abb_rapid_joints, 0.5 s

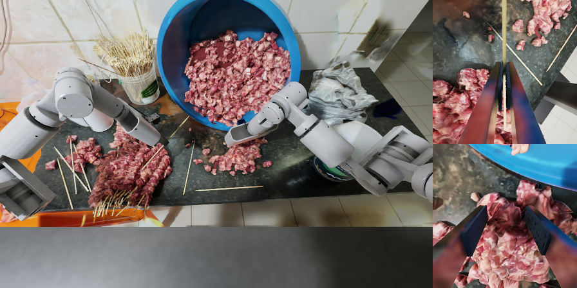R joints -44 91 44 -70 22 81 23, 527 -92 43, 38 15 -91, 36 -93 -1, 45. L joints -127 -78 139 -105 -45 92 -14, 459 177 136, 12 -42 -90, -75 -63 19, 2. Torso joints 223. Base. Head 0 56. Camera 61 2 710, 56 0 -83, 0 -100 0
T_ROB_R: MoveAbsJ [-44.4,91.1,43.9,-69.7,22.1,81.2,23.2], vmax, fine, tool0;
T_ROB_R: g_MoveTo 45.3;
T_ROB_L: MoveAbsJ [-126.6,-78.2,139.1,-105.0,-44.8,92.2,-13.8], vmax, fine, tool0;
T_ROB_L: g_MoveTo 2.5;
Set_torso [223.5];
Set_base [0.0,0.0,0.0];
Set_head [0.0,55.9];

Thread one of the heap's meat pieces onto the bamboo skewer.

T_ROB_R: MoveAbsJ [-44.6,91.1,43.9,-69.6,21.8,81.0,23.1], vmax, fine, tool0;
T_ROB_R: g_MoveTo 8.7;
T_ROB_L: MoveAbsJ [-123.3,-68.4,129.4,-104.1,-64.5,83.3,25.9], vmax, fine, tool0;
T_ROB_L: g_MoveTo 0.0;
